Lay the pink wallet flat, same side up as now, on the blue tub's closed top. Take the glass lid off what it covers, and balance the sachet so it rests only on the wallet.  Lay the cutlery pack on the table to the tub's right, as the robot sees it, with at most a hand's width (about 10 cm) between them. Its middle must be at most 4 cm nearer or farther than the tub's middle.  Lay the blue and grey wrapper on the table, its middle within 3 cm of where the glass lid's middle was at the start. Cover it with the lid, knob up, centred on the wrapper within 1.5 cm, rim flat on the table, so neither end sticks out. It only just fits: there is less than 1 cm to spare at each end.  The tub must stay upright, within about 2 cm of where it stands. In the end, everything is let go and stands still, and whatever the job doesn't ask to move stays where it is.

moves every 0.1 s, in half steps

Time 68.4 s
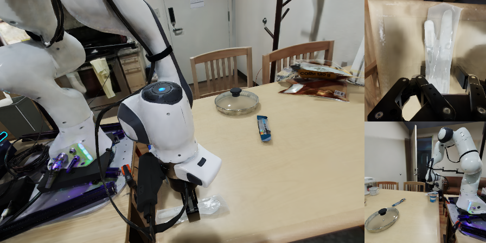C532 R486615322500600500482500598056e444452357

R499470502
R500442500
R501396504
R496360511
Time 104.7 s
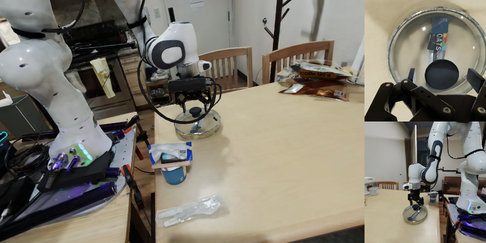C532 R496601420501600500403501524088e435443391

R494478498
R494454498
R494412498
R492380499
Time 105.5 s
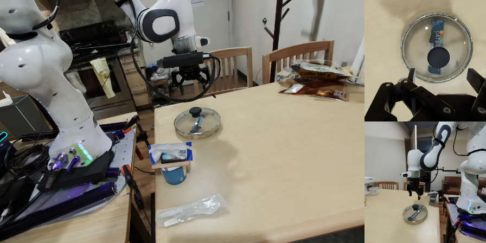C532 R498579420503600498403503525088e416436388

R484490498504496506500
R487504502504496508500
R489506502504496508500
R492504504504498508500
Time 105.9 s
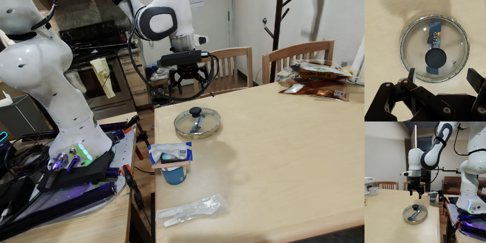C532 R496578420502600499403502524088e414435388

R497504503504498506500
hold
R503500503
R503500503
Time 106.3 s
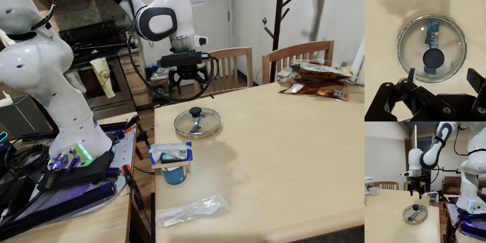C532 R495579420500600500403500524088e414435388

R505500504
R505500504
R505500504
R504502501
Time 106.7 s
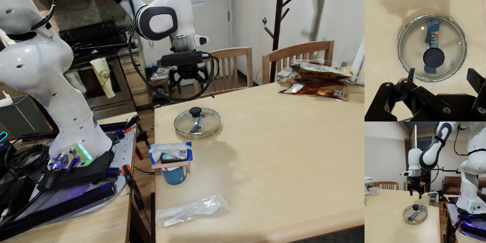C532 R496578420500600500403500524088e414435388

hold
hold
hold
hold
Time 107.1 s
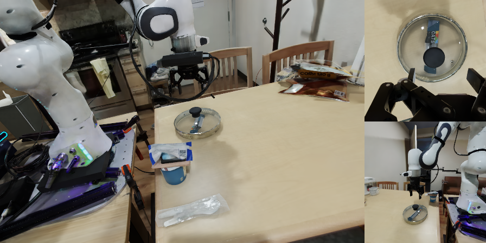C532 R496579420500600500403500524088e415435388

hold
hold
hold
hold
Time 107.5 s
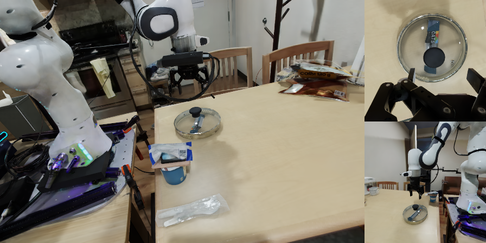C532 R496579420500600500403500524088e415435388

hold
hold
hold
hold
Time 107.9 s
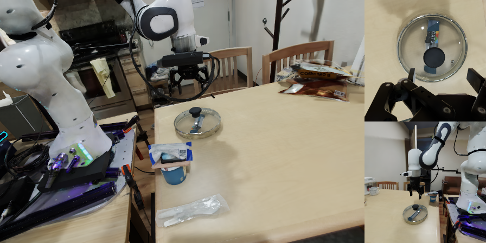C532 R496579420500600500403500524088e415435388

hold
hold
hold
hold
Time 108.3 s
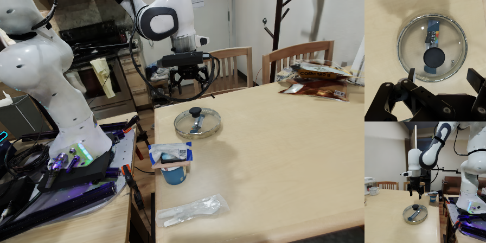C532 R496579420500600500403500524088e415435388

done
